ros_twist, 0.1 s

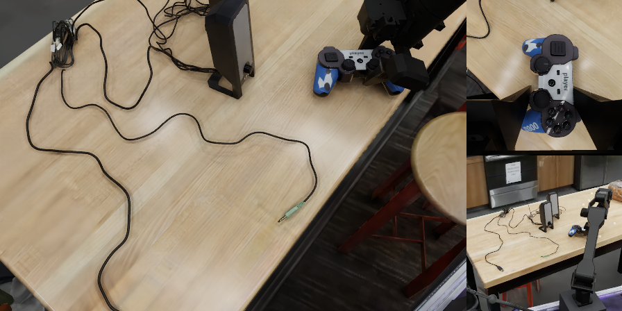R 421 -228 30, 23 35 -91, 78 -63 -4, 57. Camera 224 247 580, 35 -30 -89, -65 -76 0

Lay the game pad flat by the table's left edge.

twist: {linear: {x: -0.028, y: 0.017, z: 0.052}, angular: {x: 0.00, y: 0.00, z: 0.00}}
gripper: {position: 0.018}
